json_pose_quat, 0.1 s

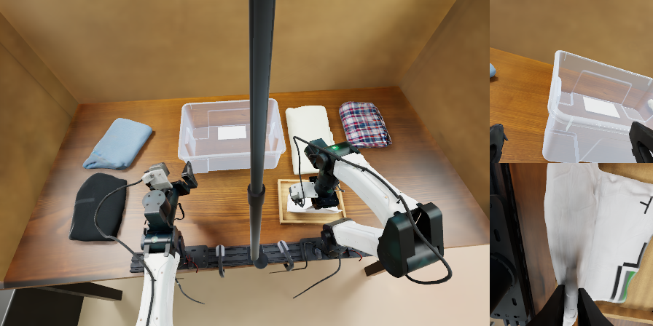R 116 -213 112, -11 -1 -99, 99 -3 -11, 9. L 245 238 182, 99 -6 -8, -3 -95 32, 94. Camera -192 36 874, 54 -3 -84, -6 -100 -1
{"right": {"position": [0.116, -0.213, 0.112], "rotation": [0.037, -0.718, -0.694, 0.042], "gripper": 0.009}, "left": {"position": [0.245, 0.238, 0.182], "rotation": [0.132, 0.730, 0.096, 0.664], "gripper": 0.094}}

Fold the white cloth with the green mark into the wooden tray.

{"right": {"position": [0.119, -0.212, 0.115], "rotation": [0.035, -0.717, -0.696, 0.036], "gripper": 0.000}}
